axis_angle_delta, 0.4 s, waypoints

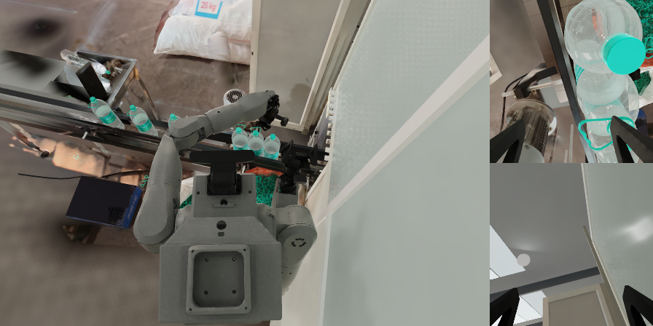R 291 -278 705, 30 -17 94, -6 -99 -16, 89. L 633 -197 373, 6 -2 -100, -87 49 -6, 73. Camera -189 -46 1488, 47 -2 -89, -2 -100 1

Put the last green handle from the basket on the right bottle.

right position: 0.1 0.1 -0.2; rotation: -0.52 0.83 0.21 0.3
left position: -4.5 0.8 2.5; rotation: 0.06 -0.02 -1.00 4.5; gripper: 6.9
